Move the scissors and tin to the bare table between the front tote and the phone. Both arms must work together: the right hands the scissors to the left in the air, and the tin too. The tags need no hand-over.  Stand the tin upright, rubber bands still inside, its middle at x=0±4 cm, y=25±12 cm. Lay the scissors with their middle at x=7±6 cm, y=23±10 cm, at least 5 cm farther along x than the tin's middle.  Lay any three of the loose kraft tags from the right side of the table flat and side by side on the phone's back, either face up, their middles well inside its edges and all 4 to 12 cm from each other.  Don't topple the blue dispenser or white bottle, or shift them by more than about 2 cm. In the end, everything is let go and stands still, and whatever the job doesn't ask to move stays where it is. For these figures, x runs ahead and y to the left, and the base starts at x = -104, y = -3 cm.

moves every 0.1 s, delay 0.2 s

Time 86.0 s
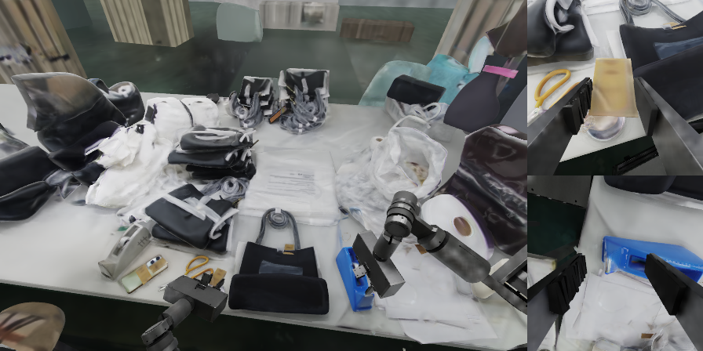C543 R582700338500600499477500597056e653649311 L458711347525566571595500467038e383666235 E500543

L439508503498476500500
L439509503497476499500
L439509503497475499500
L440509504498475500500
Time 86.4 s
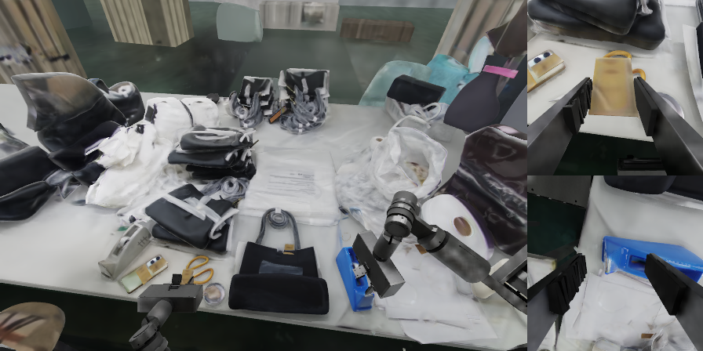C543 R582700338500600499477500597056e653649311 L434714348501568573600499500038e385664227 E500543

L440510505498476500500
L440510506498476500500e500505517
L443514508498478500500e496507523
L445517512499480499500
